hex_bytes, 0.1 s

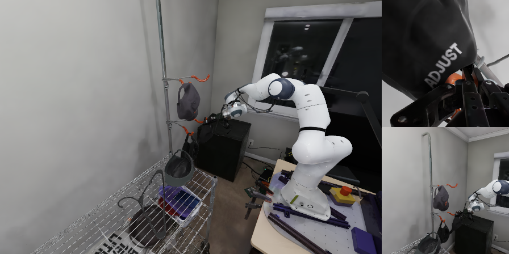R 120 639 1158, -90 42 12, -38 -60 -71, 7. Camera 752, 0 51 86, 100 0 0

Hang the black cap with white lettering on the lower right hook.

8207E78438327E67FAFFF
